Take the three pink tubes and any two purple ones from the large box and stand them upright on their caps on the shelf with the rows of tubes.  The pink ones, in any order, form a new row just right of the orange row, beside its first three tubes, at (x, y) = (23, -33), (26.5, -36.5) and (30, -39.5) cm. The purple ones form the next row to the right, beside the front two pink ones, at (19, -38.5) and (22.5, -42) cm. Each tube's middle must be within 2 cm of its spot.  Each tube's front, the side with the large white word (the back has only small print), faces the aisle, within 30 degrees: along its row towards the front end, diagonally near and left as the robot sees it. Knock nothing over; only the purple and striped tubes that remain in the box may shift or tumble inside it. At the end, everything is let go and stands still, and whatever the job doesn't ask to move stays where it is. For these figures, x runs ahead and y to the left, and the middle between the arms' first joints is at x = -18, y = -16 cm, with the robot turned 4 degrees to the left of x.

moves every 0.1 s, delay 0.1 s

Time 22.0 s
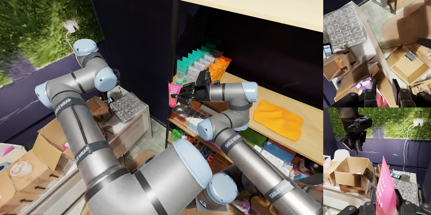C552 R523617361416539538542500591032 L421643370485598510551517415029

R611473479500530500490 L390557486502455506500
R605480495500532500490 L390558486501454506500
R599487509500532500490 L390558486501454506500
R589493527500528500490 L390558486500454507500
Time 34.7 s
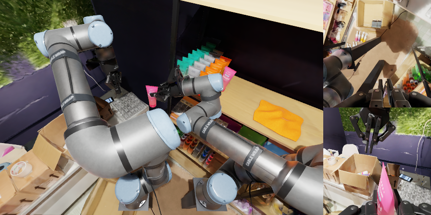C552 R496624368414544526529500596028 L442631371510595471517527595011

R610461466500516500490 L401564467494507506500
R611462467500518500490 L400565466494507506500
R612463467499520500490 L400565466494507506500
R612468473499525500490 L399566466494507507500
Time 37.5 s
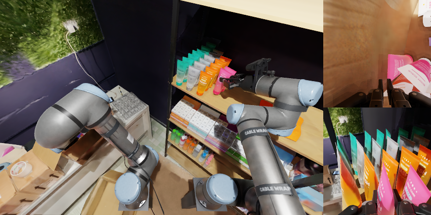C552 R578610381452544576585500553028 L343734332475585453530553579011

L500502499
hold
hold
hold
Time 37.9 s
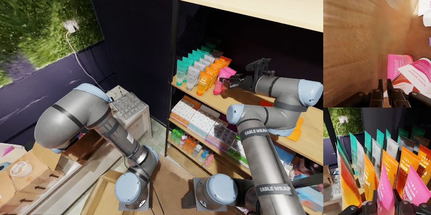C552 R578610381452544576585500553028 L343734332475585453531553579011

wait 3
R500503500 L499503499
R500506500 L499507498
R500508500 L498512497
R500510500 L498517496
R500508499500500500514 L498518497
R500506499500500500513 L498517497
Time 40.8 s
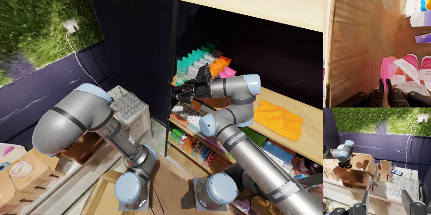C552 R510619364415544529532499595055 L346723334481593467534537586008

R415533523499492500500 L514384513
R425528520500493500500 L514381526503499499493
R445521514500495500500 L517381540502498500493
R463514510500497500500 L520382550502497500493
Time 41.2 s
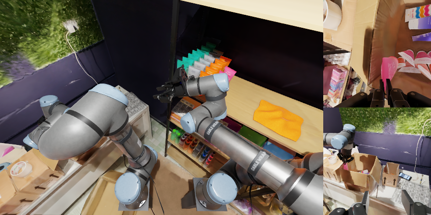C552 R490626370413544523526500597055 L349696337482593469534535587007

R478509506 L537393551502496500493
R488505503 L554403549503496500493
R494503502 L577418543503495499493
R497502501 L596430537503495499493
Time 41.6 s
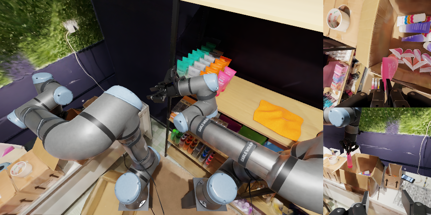C552 R485628371413544522524500597055 L359671349483594470531534589007

L610440532503494499493
L618446528503494499493
L623449526504494500493
L625451525504494500493
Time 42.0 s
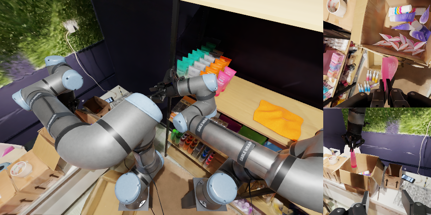C552 R485628371413544522524500597055 L385657357486595472527531591007

L626451525504494500493
L626452525504494499493
L627452524504494499493
L627452524503494499493
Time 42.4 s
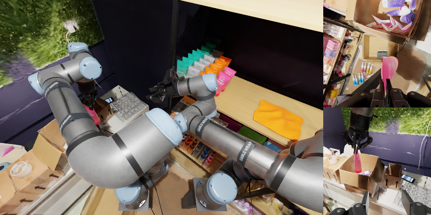C552 R485628371413544522524500597055 L415646363487596474523528593007

L627452524503494499493
L627452524503494500493
L624453523503494500493
L621455523503494500493
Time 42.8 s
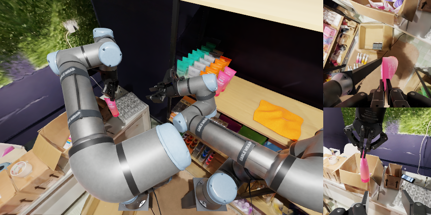C552 R485628371413544522524500597055 L446634369489597476518525595007

L604461519503495500493
L588467516503496499493
L561477510502497499493
L538486506
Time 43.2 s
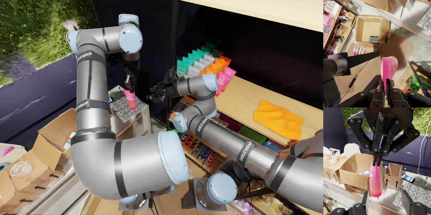C552 R485628371413544522524500597055 L470626374490597478514523596007

L521492503
L511496501
L505497501
L503498500
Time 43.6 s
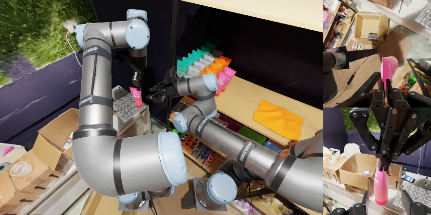C552 R485628371413544522524500597055 L475624374491597479514523596007

hold
hold
hold
hold
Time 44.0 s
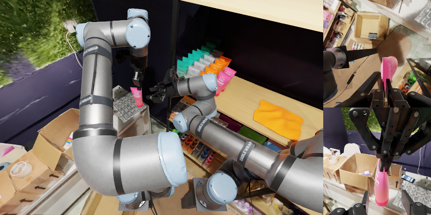C552 R485628371413544522524500597055 L475623374491597479513522597007

hold
R489505502502499504500
R478511503503499507500
R465517505504499509500
R455522506504498509500
R455521507503499507500
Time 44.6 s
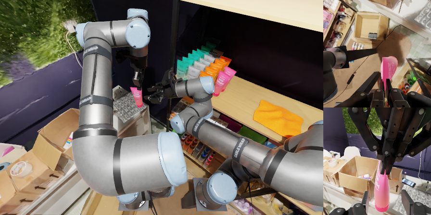C552 R479631372410539522524499597055 L475623374491597479513522597007

R456520507502499505500
R467515506
R476510504
R485506503500500501460
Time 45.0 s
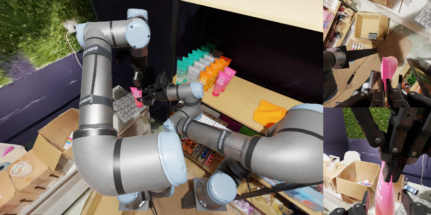C552 R470635374409535522523498597055 L475624374491597479514522596007

R491503502500500500460
R495502501500500500460
R497501501
R499500500500500500460
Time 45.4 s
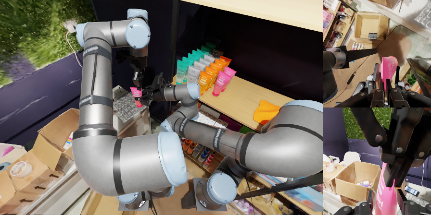C552 R468636374409535522523498597028 L475624374491597479514522596007

R499500500500500500472
R499500500500500500472
R499500500500500500472
hold
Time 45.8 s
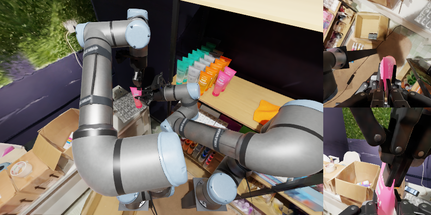C552 R468636374409534522523498597027 L475624374491597479514522596007

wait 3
L500500500500500500523
L500500501500500500523
L500500501500500500523
L500500500500500500523
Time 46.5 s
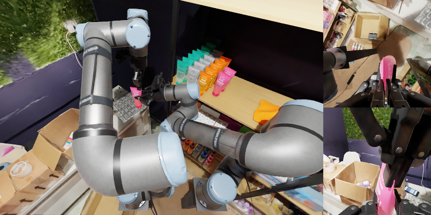C552 R468636374409534522523498597027 L475624374491597479514522596019

L500500500500500500518
hold
hold
hold
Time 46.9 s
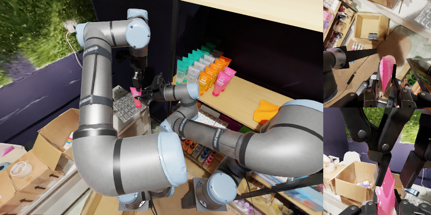C552 R468636374409534522523498597027 L475624374491597479513522597030

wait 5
R513497498 L494494501
R526495496499501500490 L488489502501501500500
R546489492498502500490 L470494503502502500500
R562485489498502501490 L453502503504503501500
R578477483498504501490 L432519503506505501500
R589470478499506501490 L416534502509506501500
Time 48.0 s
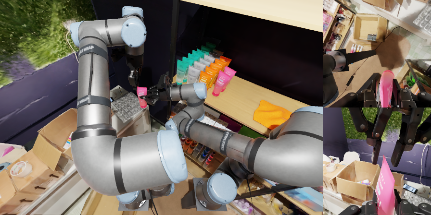C552 R482632372409534524525499597027 L465624375490598482516519597030

R598464473499509500490 L405546502510507501500
R604461469499511500490 L398554501511508501500
R608460467500514500490 L394558501511508501500
R610459466500516500490 L393560501512509501500
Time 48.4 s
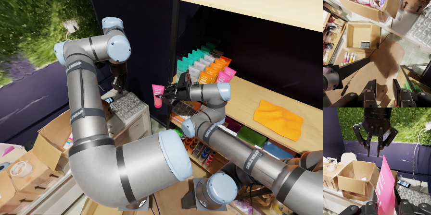C552 R503624366411534530532500595027 L444634377489599490521512597030

R611461466500518500490 L392561500512509501500
R612462467500520500490 L392562500512509501500
R611468474500526500490 L392562500512509500500
R611473481500531500490 L392562500512508500500
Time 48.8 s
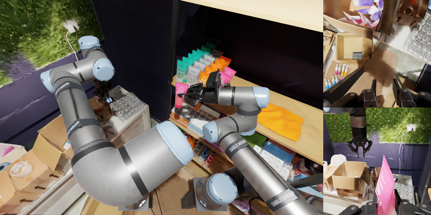C552 R530614359417534544546500589027 L418648378488599501528502596030

R603482498500535500490 L392562500511508500500
R596490512500538500490 L392562500511508499500
R580498528500535500490 L392562500511508499500
R567504540500532500490 L392563500512509499500
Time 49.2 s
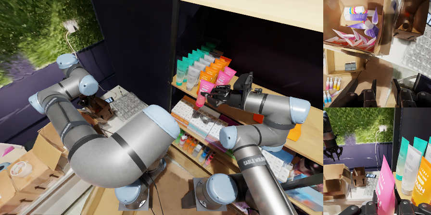C552 R555610359433534566570500571027 L392663379490599511534493594030

R549507541500524500490 L392563500512509499500
R535509540500518500490 L392563501512509499500
R523509531500512500490 L393564501512508498500
R514507522500508500490 L394564501512508498500
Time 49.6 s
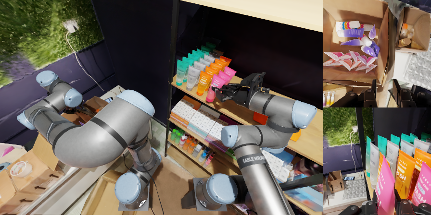C552 R566611368447534578583500556027 L367678379492597522541483590030

R508505513500504500490 L405568501512508498500
R504503508 L416573501512508498500
R501502504 L438581505511508498500
R501502502 L457587508510507498500
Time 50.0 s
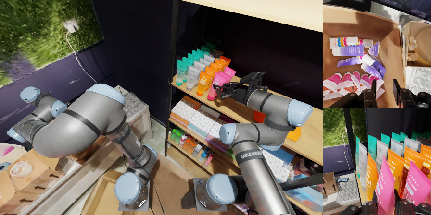C552 R568612371450534579585500553027 L344694380496595532546474585030

L472588517507505499500
L482588524505504499500
L489584530503502499500
L492579533
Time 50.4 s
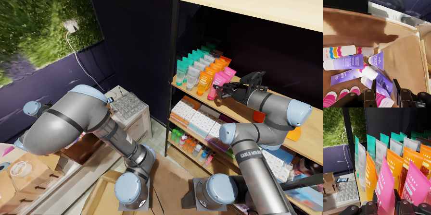C552 R568613372450534579585500553027 L337718386498593538550468581030

L494568531
L495558527
L496543520
L497530514
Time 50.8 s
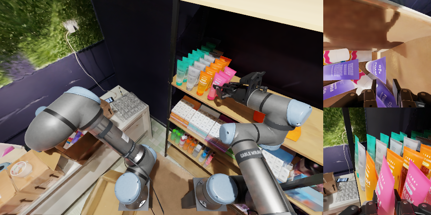C552 R568613372450534579585500553027 L336731392499592538550467580030

L498519508
L499511505
L500506502
L500503501
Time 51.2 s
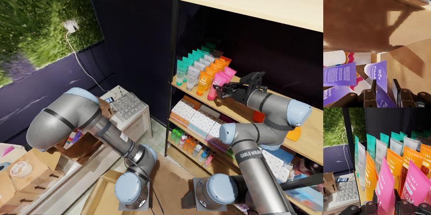C552 R568613372450534579585500553027 L336735394499592538550467580030

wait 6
R500502500 L500505502
R500505500501500499490 L500510504499501499500
R500507500 L500516506
R500509500502500498490 L499521508
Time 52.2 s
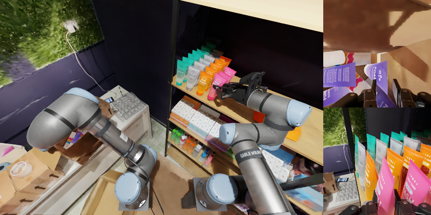C552 R568613372450534579585500553027 L336737395499593538550468580030

R500508500502500498514 L500521507
R500506500501500498513 L499519506
R502503497501500499513 L498513503498500501484
R504500494500500499513 L498507499496500503484
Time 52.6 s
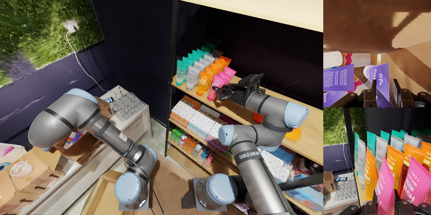C552 R568615372450534580585498553031 L336742396500593537550468580030

R510494483500500500509 L498503498496500503470
R516489472499499500500 L499501498497500502470
R512485457497492499500 L499500499498500501478
R508482444496486497500 L499500499499500500486
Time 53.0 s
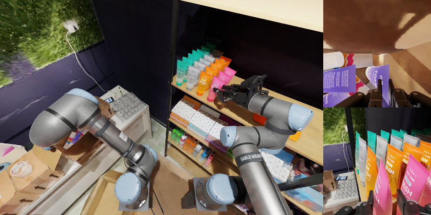C552 R571614367450535579584498554040 L335743396498594534551471581008

R484483442493475496500 L500491500499500500492
R463484442492467495500 L501483500500500500492
R435486458493464496515 L501467500500500500492
R415487473495463497515 L501452500
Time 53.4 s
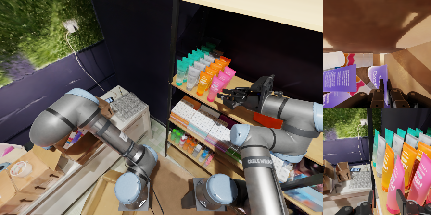C552 R566610354436542565571499571040 L335741396498594534551472581008

R401496494497467499515 L503434500
R393505510498471499515 L504420499
R390517524499475500500 L507407498
R389524532500479500500 L509399497
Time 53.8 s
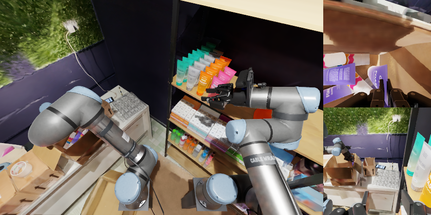C552 R542610353422544544549500587055 L336725396498594534551472581007

R390530534500482500500 L517394492500499500493
R392533534500484500500 L525391487500498501493
R396535532500486500500 L536391480500496501493
R399536529500488500500 L545391474500496501493
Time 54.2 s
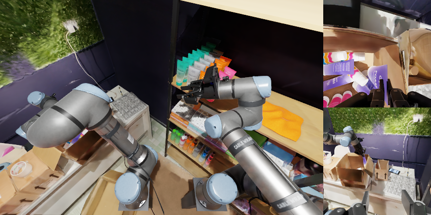C552 R517617362416544532535500594055 L340700394497594534550472582007

R405535526500490500500 L556397472499495500493
R410532524500491500500 L564403471499494500493
R427526519500493500500 L577416475499493500493
R443521515500495500500 L589427479499492500493
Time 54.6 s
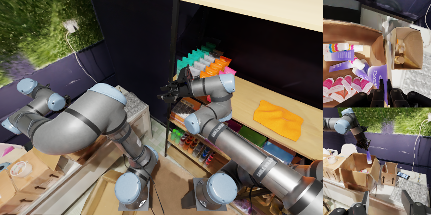C552 R494625369414544524527500596055 L353675387496594533546473584007

R463514510500497500500 L600439483499491500493
R478508506 L608446486499491501493
R488504503 L612452488499490501493
R494502502 L615454489499490501493
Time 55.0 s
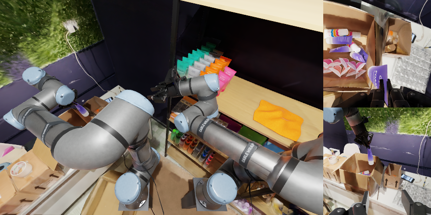C552 R486628371413544522524500597055 L380659383492595531539474588007

R497501501 L616456489499490500493
R498500501 L616456490499490500493
L616457490499490500493
L616457490499490500493
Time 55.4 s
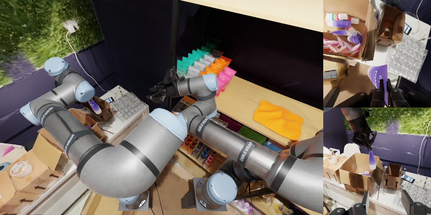C552 R485628371413544522524500597055 L404649381490595530533475591007

L616457489499490500493
L616457489498490500493
L616456489498490500493
L616455489499490501493
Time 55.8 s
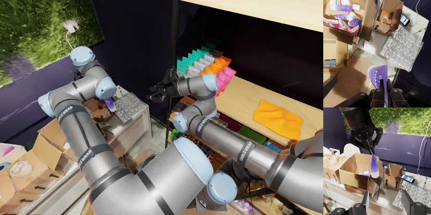C552 R485628371413544522524500597055 L433639379488595527525476594007

L612456489499490501493
L608457489499491501493
L590464491500492500493
L573470492500494500493
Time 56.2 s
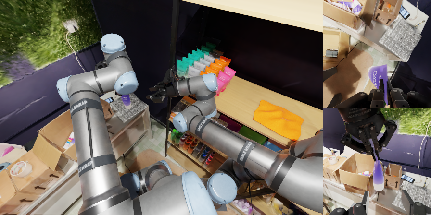C552 R485628371413544522524500597055 L459629376485596525517478596007

L549481495500496500493
L530488496
L516494498
L507497499
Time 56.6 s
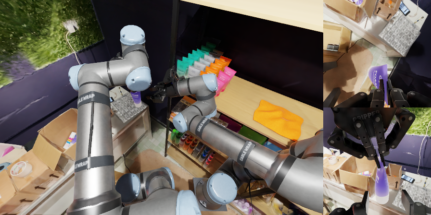C552 R485628371413544522524500597055 L471624375484596525514478596007

L503498499
hold
hold
hold
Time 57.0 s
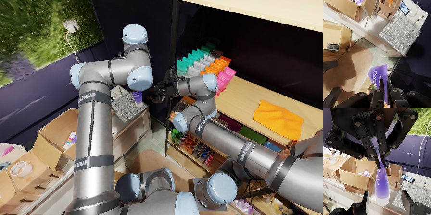C552 R484628371413544522524500597055 L471624375484596524514478596007

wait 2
R489505502501499501500
R477509504502499502500
R463514506503499502500
R453519508503499502500
R453520509
R455519509
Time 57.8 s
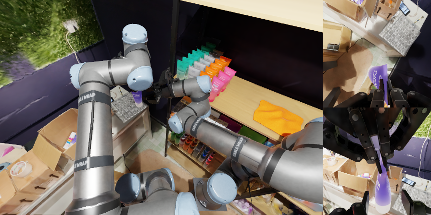C552 R476632373412542522523498597055 L471624375484596525514478596007

R466514508
R475510506
R485506504501500500460
R491503502500501500460
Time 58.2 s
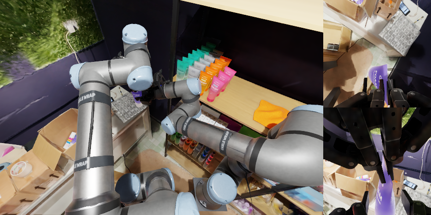C552 R469635375412542522523497597055 L471624375484596525514478596007

R495502501500501500460
R497501501
R498500500500500500460
R498500500500500500469
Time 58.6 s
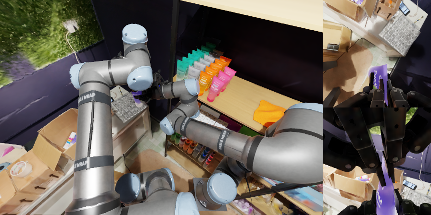C552 R468635375412542523524497597031 L471624375484596525514477596008

R499500500500500500470
R499500500500500500470
hold
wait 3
L501501500500500500523
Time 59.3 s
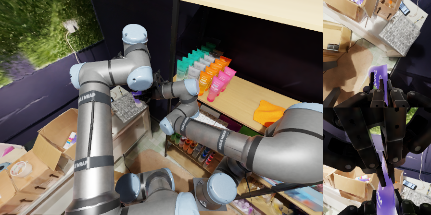C552 R468635375412542523524497597030 L471624375484596525514478596007

L501501500500500500523
L501500500500500500523
L501500500500500500523
L500500500500500500519
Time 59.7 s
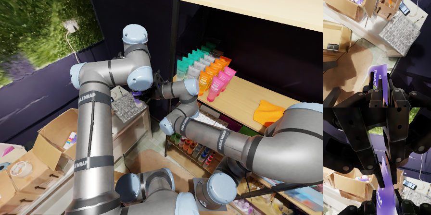C552 R467635375412542523524497597030 L471624375484596525514478596026

hold
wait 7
R513498498499500501490 L495494498
R526496496 L490489495500500499500
R546491491498501502490 L473494493499498497500
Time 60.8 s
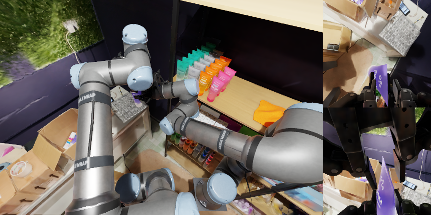C552 R469635375412541523524497597030 L471624375484596524514478597031

R562486487498501503490 L457500493498497496500
R578478482498503503490 L436518495497496494500
R589471477499505502490 L420533497497495492500
R598465472499508501490 L408547499496494490500
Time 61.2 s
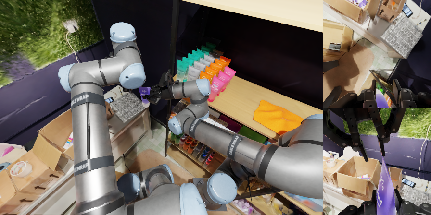C552 R484631372411540524525500597030 L459625373487597522511479597031

R604461469500511501490 L401555500496494489500
R608460467500514500490 L397560501496493489500
R610459466500516500490 L395562501496493489500
R611461466500517500490 L394563501497493488500
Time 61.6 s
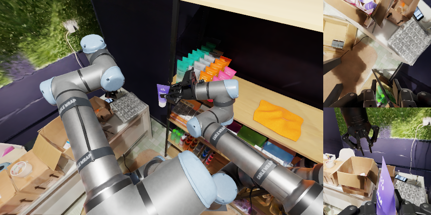C552 R513620364414539533536500593030 L432640374495598518503482598031

R611462466500518500490 L394563501497493488500
R612468470500519500490 L394563501497493488500
R613472475500520500490 L394563501497493488500
R614479481500521500490 L394563501497493488500
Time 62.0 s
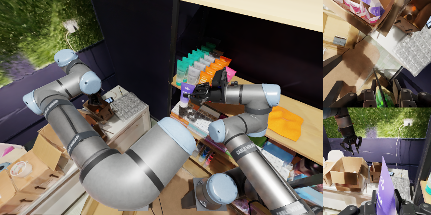C552 R537613358420540545549500587030 L410654375503599515496485599031

R614486486500522500490 L393562502498493488500
R612491493500522501490 L393563502498493488500
R611494498501523501490 L393563502498493488500
R600498512501524501490 L393563502498493488500
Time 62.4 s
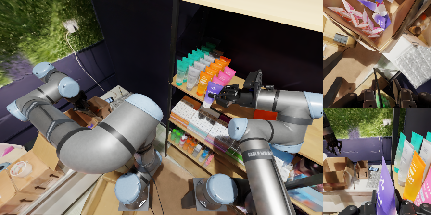C552 R567609355431540560566500575030 L381670376514598513488489599031

R590502525501525500490 L393564502498494488500
R572506535500524500490 L396565502498494488500
R558508543500522500490 L399567502499494488500
R541509540500518500490 L415573502499493488500
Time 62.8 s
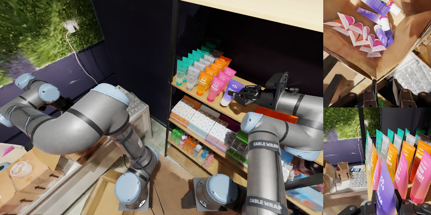C552 R584610361442539571578500563030 L359684377522597512483492598031

R529508536500513500490 L431580503499493489500
R518507526500509500490 L459586506499494490500
R510506517500505500490 L481590509499495492500
R505504510 L501588514500496494500
